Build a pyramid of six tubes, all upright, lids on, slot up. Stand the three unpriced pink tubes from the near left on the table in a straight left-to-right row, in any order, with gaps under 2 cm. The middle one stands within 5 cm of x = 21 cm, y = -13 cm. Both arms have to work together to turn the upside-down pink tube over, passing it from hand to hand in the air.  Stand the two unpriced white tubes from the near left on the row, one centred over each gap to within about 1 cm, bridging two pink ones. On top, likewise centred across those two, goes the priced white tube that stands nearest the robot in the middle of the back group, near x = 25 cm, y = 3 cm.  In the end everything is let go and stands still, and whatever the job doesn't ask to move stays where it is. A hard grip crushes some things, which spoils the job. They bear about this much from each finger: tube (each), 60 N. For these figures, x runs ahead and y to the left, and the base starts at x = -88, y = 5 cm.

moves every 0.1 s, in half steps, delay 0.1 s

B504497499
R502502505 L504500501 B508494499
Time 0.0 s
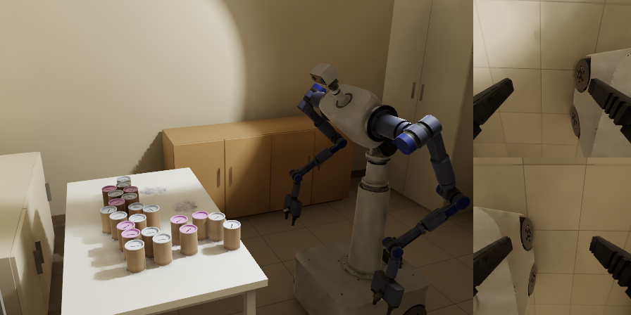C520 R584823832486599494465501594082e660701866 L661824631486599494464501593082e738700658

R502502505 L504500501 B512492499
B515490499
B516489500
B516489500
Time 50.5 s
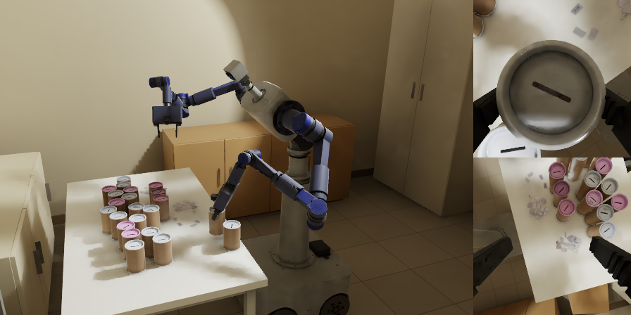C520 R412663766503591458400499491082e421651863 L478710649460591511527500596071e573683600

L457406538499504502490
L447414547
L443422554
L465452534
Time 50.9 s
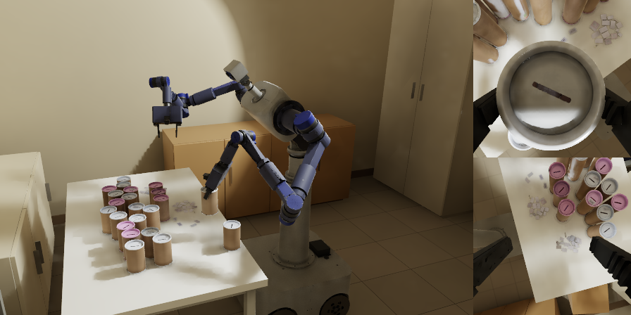C520 R412663766503591458400499492082e421651863 L469691657459591512529500596071e551679601

L490486511
hold
hold
hold
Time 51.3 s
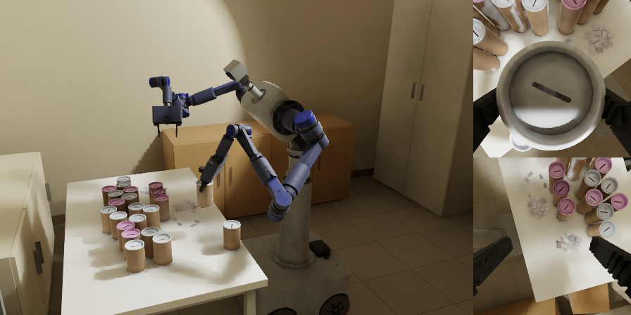C520 R412663767503591458400499492082e422651864 L466687661459590512530500595071e542677604

L490500503e494500504
L468498512504502501490e476504515
L440498526506500502490e455508531
L414498540508498503490e432506548
L392494555508500503490e418504564
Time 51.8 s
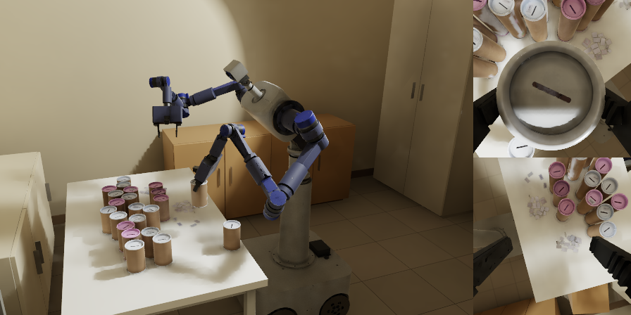C520 R412663766503591458400499492082e421651864 L457687664458590515529498596071e535677609

L380496570506502500490e406500579
L378496586506502500490e403496595
L380500600e406490604
L387502610502504501490e411484613
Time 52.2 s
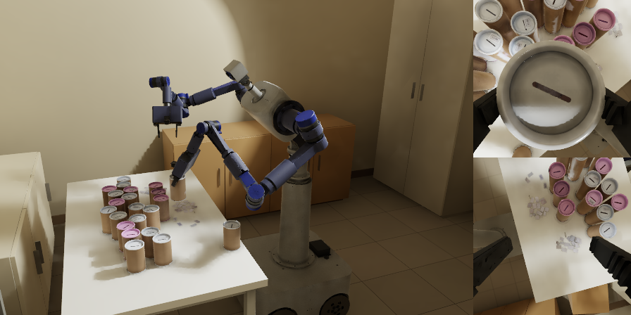C520 R412663766503591458400499492082e421651863 L434687676458589519529494595071e519678623

L399502617498508499490e420478618
L415504619496508499490e431472618
L432502614494506498490e444470610
L448504598492506497490e458470600
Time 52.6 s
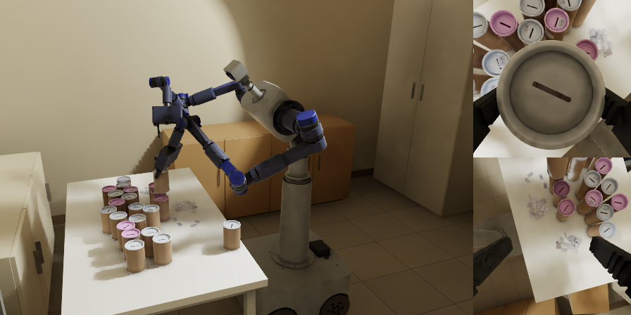C520 R412663766503591458400499492082e421651863 L411688703460589519533495594071e501672650

L464502585494506500490e471474583
L477502564494504500490e481482559
L488500540e489488536
L497500516e497496514
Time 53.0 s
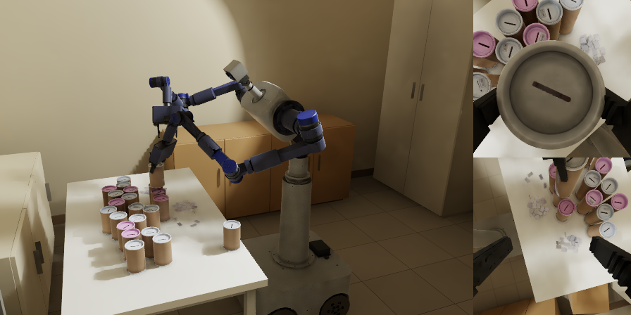C520 R412663766503591458400499492082e421651863 L403689719461591516537499593071e495667665

hold
hold
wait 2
L498510506
L496520511
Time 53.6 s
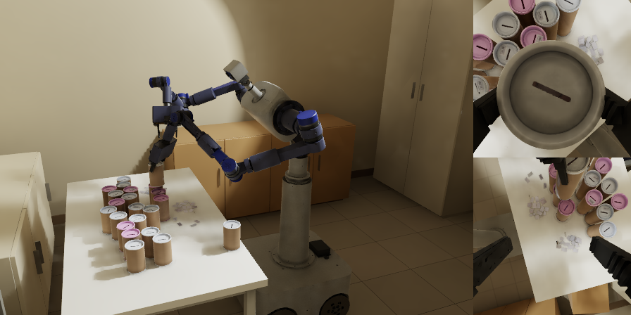C520 R412663766503591458400499492082e422651864 L403689720461591516537500593071e494667667

L495524513
L495520513
L497516508
L499516502
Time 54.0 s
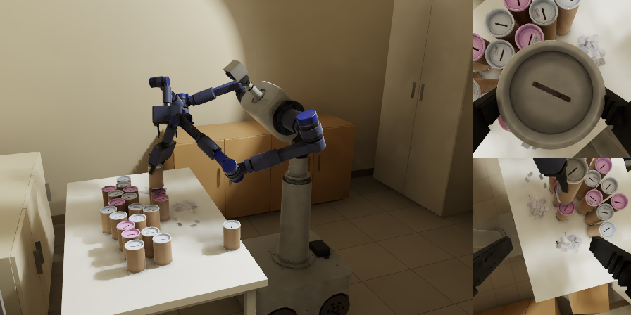C520 R412663766503591458400499492082e422651864 L402693722461591516537500593071e495668669

L500510500500500500514
L500502500500500500511
L500500500500500500506
hold
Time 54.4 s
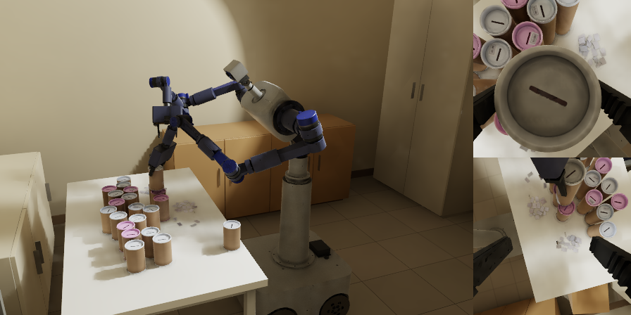C520 R412663766503591458400499492082e422651864 L402694723461591516537500593081e495669669

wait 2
L500482500
L500464500
L500452500
L499446502
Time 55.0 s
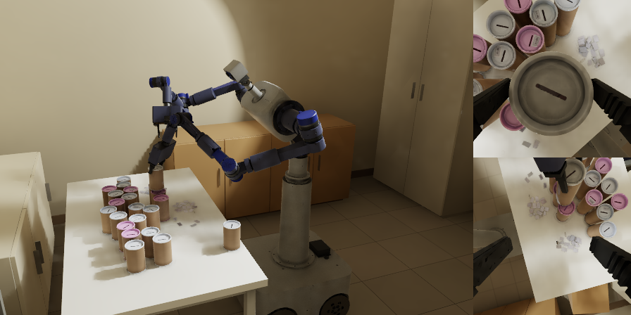C520 R412663766503591458400499492082e422651864 L402690722461591515537500593081e494666669

L519430483
L539416463
L547420451
L555428445
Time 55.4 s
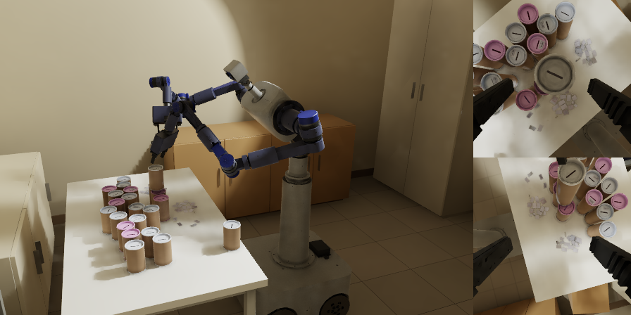C520 R412663766503591458400499492082e422651864 L407675718461591515537500593081e492661666

L533462467
L505492491
hold
hold
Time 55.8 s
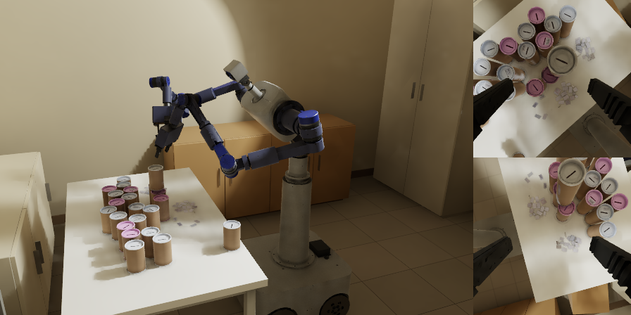C520 R412663766503591458400499492082e421651863 L413667711460590515537500593081e492660661

hold
L503508491e505510491
L509530463507500498500e520534469
L523560423516496497500e545568438
L542584386518492498500e575596414
L567604358518490498500e608612398
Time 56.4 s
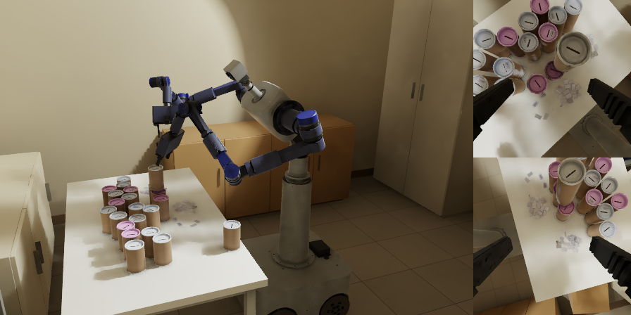C520 R412663767503591458400499492082e422651864 L416675700461589521535493593081e500670651

L595616336516488497500e643614387
L628618327511486500500e678608386
L656610326503486499500e705588392
L678588342496488499500e718556403
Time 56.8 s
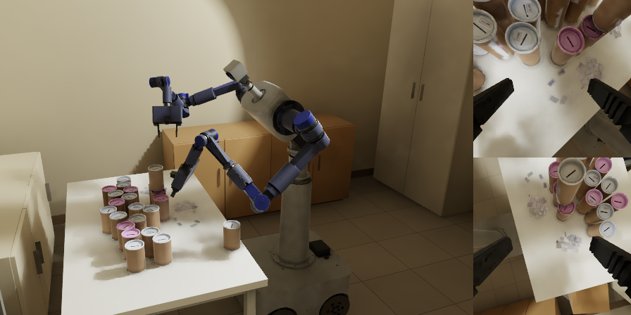C520 R412663767503591458400499492082e422651864 L439698666459587527528484595081e531692629

L685564366490492499500e721524414
L681542390484496498500e707492428
L663518417480502497500e681468443
L636506444482504496500e645456455
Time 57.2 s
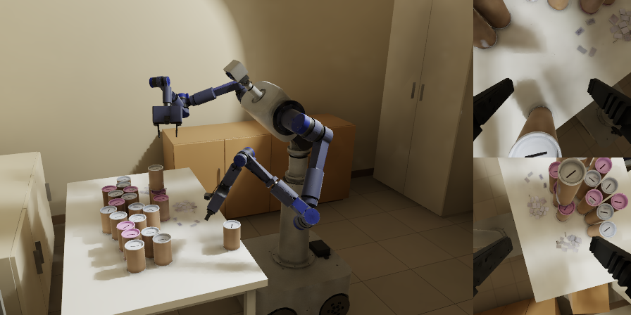C520 R413663766503591458400499492082e422651864 L476708640457589518524493597081e573696612

L599496467486504497500e604458469
L558500485491504497500e557472484
L521500495e519488494
hold
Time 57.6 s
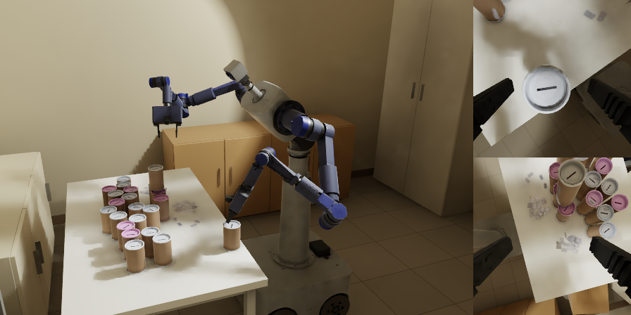C520 R413663766503591458400499491082e421651863 L494708634459590511527501596081e594690606

hold
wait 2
L499512496
L501522490
L503526491
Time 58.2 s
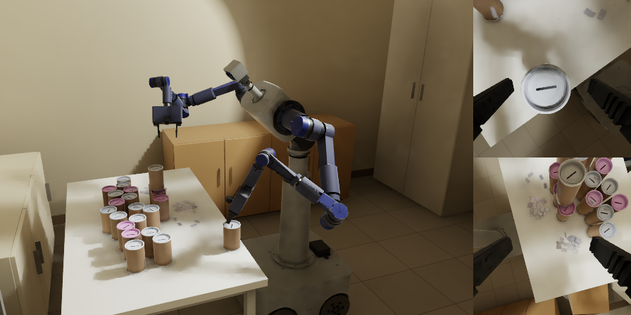C520 R413663766503591458400499491082e421651863 L494709634459590511527501596081e595690606

L501526490
L502516494
L500518500
L499524502
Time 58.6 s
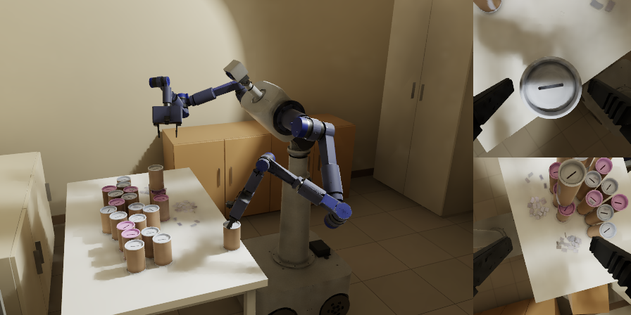C520 R413663766503591458400499491082e421651863 L495714631459590511527501596081e599690607

L502528501
L500528500
L500528500
L502522501
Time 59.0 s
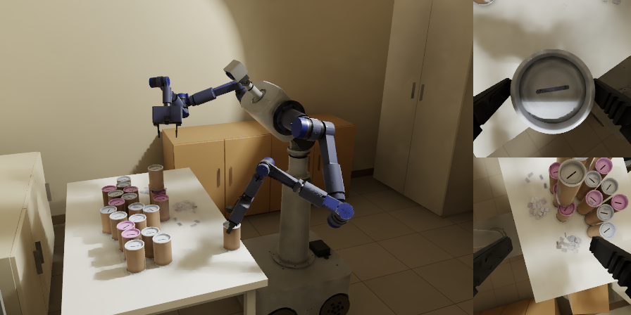C520 R413663766503591458400499491082e421651863 L494719631458590511527501596081e602691609

L501512503501500498476
L499504502501500498476
L500500500502500501487
L500500500500500500487
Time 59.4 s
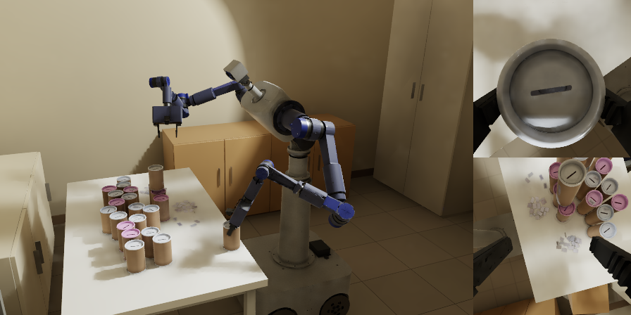C520 R413663766503591458400499491082e421651863 L495722631459591511527501596070e603691610

L499500502500500500487
L498476499
L500458500
L489426507500504500490
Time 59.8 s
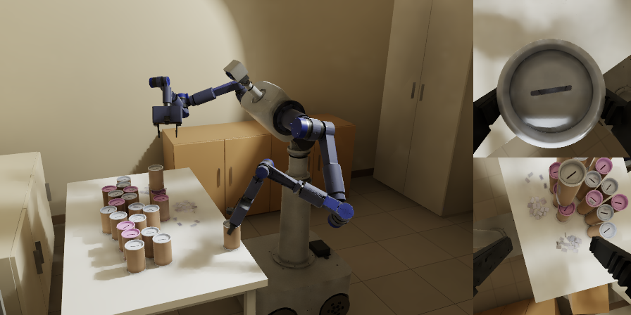C520 R413663766503591458400499491082e421651863 L495719632460591511527500596070e600691609

L483402513500508500490
L466400524499508502490
L454406534499508502490
L443410541499510504490
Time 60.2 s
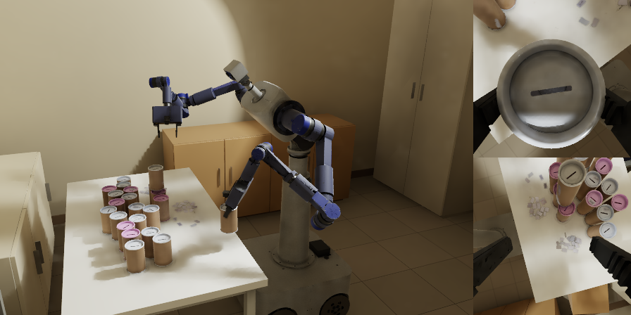C520 R413663766503591458400499491082e421651863 L490700635461591513531499595070e584688603

L435416545499510504490
L462454529
L488486509
hold
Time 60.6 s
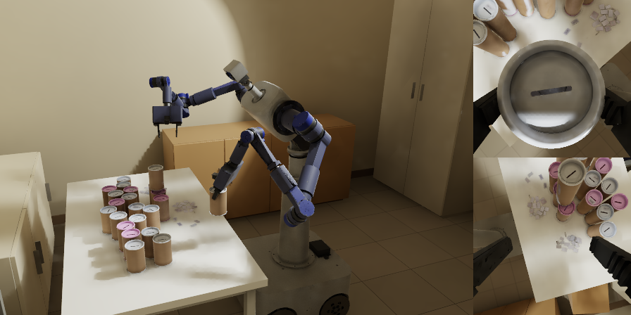C520 R413663766503591458400499492082e422651864 L481687643460590515536500593070e562684601

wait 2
L488502504e490502505
L456504516504502499490e463506515
L415506536510504501490e430510531
L379508559512506502490e400510549
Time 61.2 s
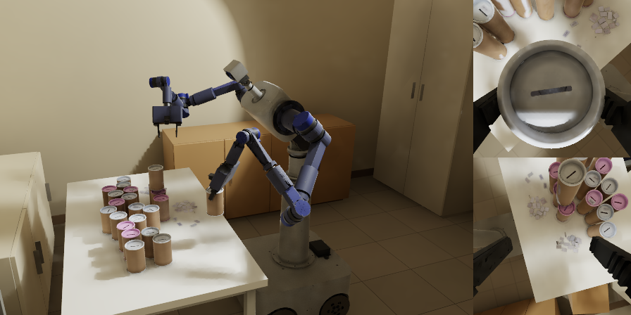C520 R413663766503591458400499492082e421651863 L475689645461590518537498593070e555685604

L355510580511508500490e375502566
L342506605509512499490e359490581
L343502620504514499490e359476592
L350498635500516500490e366464603
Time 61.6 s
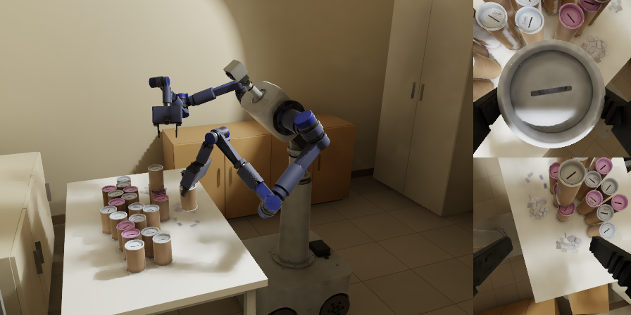C520 R413663766503591458400499491082e421651863 L444691663463589527543491590070e531684619

L368494640493516502490e378454605
L391492627489514502490e399448600
L415490614489512502490e421452591
L440490587490508503490e445460572
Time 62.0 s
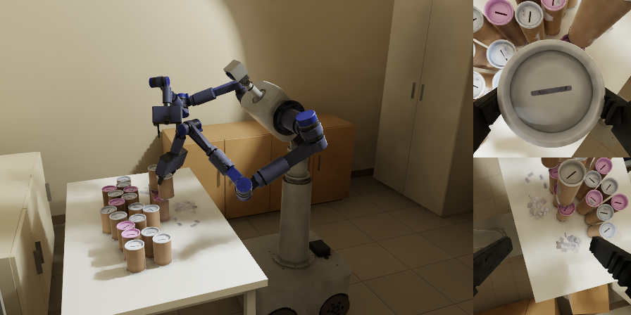C520 R412663766503591458400499492082e421651863 L417690691465590526552496585070e507675639

L466492549493506502490e470476542
L489496519e488490517
L499498504
hold
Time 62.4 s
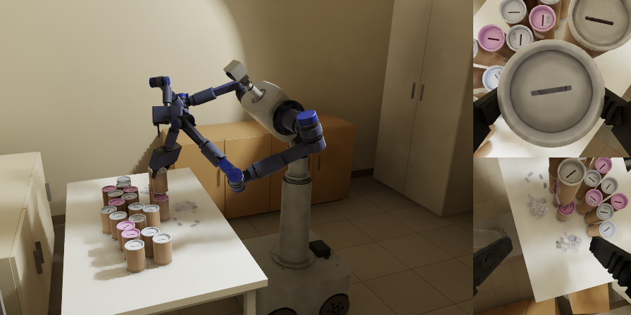C520 R412663766503591458400499492082e422651864 L410689701465591523556500583070e500670648

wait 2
L497510508
L495522513
L495524513
L496520511
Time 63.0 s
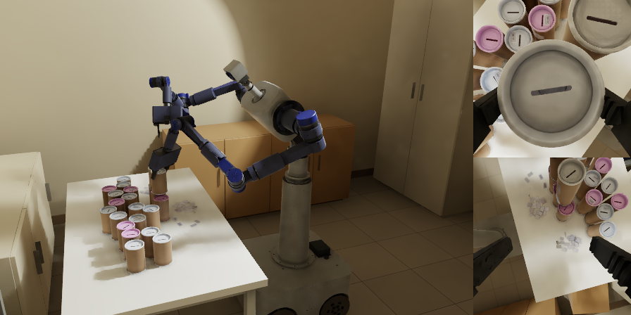C520 R412663766503591458400499492082e422651864 L410691702464591523556501583070e500671649

L497516508
L499516502
L500508500500500500514
L500502500500500500512
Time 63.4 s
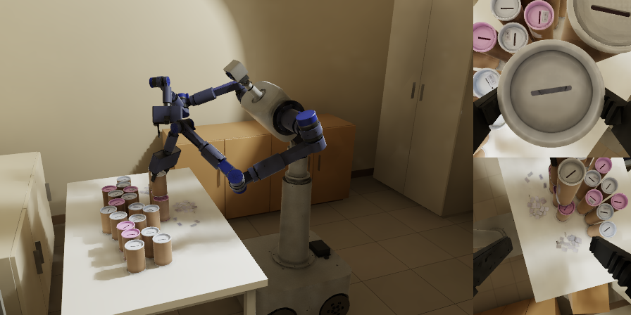C520 R412663766503591458400499492082e422651864 L409694703465591523556500583072e500672650

L500500500500500500506
hold
hold
hold
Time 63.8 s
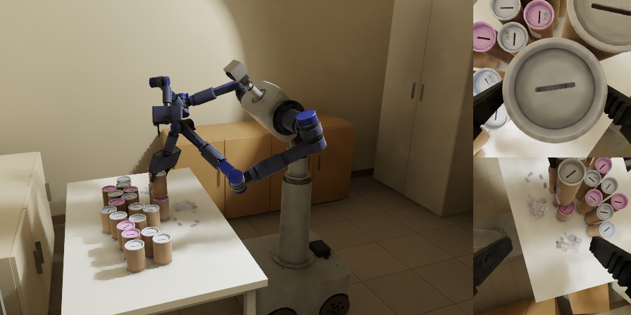C520 R412663766503591458400499492082e422651864 L409694703465590523556500583081e500672650

L500482500
L500464500
L500452500
L500446500
L495434477
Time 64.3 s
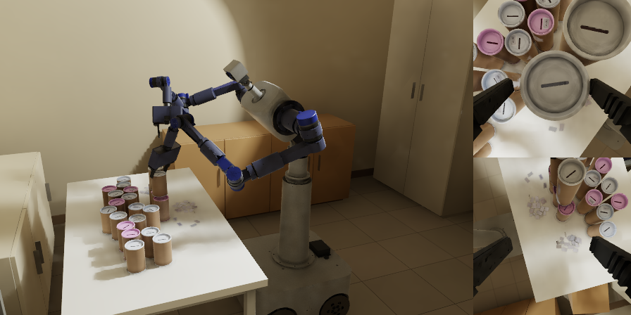C520 R412663766503591458400499492082e422651864 L409687703465591523556501583081e498668649

L492422457
L491424442
L490430433
L489434428
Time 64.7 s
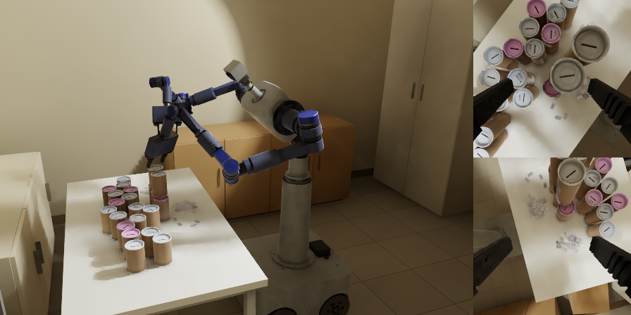C520 R412663766503591458400499492082e422651864 L408672694465591523556501583081e495659646

L490436426
L494464458
L499490491
hold
